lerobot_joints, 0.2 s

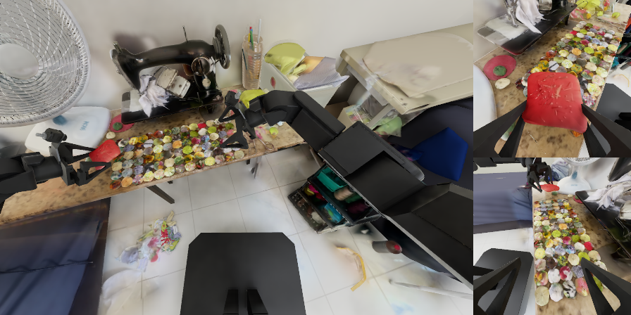R joints -41 14 45 -72 -47 60 42, 532 66 112, -9 85 -51, 99 11 0, 99. L joints -10 -48 21 80 47 -60 -37, 462 445 76, 61 -49 -62, -63 -78 0, 76. Torso joints 66. Base. Camera 217 24 500, 50 0 -87, 0 -100 0
{"right_j1.pos": -41.4, "right_j2.pos": 14.0, "right_j3.pos": 45.4, "right_j4.pos": -72.4, "right_j5.pos": -46.6, "right_j6.pos": 59.8, "right_j7.pos": 41.9, "right_grip.pos": 99, "left_j1.pos": -9.7, "left_j2.pos": -48.1, "left_j3.pos": 20.8, "left_j4.pos": 79.7, "left_j5.pos": 47.1, "left_j6.pos": -60.2, "left_j7.pos": -36.7, "left_grip.pos": 76, "t1.pos": 66.1, "forward.pos": 0.0, "left.pos": 0.0, "turn_left.pos": 0.0}

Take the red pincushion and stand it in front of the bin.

{"right_j1.pos": -41.4, "right_j2.pos": 14.0, "right_j3.pos": 45.4, "right_j4.pos": -72.1, "right_j5.pos": -46.5, "right_j6.pos": 59.8, "right_j7.pos": 41.9, "right_grip.pos": 100, "left_j1.pos": -6.5, "left_j2.pos": -48.5, "left_j3.pos": 16.3, "left_j4.pos": 80.3, "left_j5.pos": 47.9, "left_j6.pos": -62.5, "left_j7.pos": -37.7, "left_grip.pos": 62, "t1.pos": 66.1, "forward.pos": 0.0, "left.pos": 0.0, "turn_left.pos": 0.0}
